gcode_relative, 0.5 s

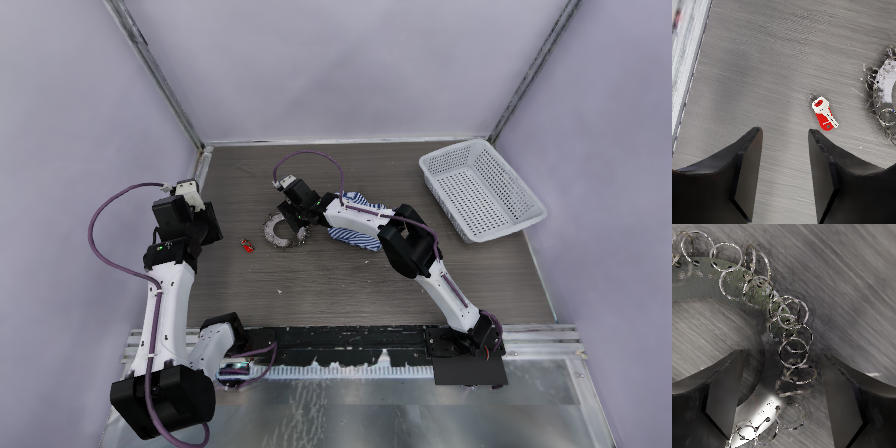R 386 157 23, 51 45 -73, 67 -75 0, 58. L 268 374 172, 74 19 -65, 26 -97 1, 36. Camera -113 15 856, 49 2 -87, 0 -100 -3

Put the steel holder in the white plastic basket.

T1 G91 G1 X0.1 Y0.6 Z-5.3 A0.0 B0.0 C0.0 S57.6
T2 G91 G1 X-0.7 Y0.1 Z-0.6 A0.0 B0.1 C0.1 S36.2
